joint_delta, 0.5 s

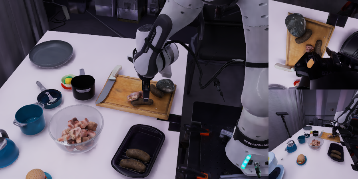R joints -27 21 -4 -141 4 162 -45, 403 -251 80, -1 0 -100, -19 98 0, 51. Camera 260 712 970, 15 -74 -66, -98 -20 0

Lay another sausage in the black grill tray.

R486574515524509552487501
